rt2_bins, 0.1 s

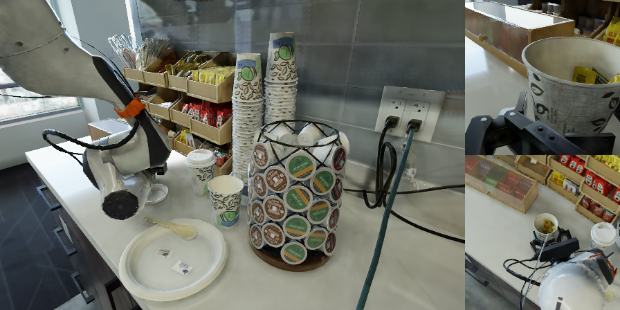R 680 49 60, 84 49 -21, 51 -86 0, 88. Camera 52 -484 447, 85 31 -42, 33 -94 -2

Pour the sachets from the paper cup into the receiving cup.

0 128 128 128 128 128 128 1
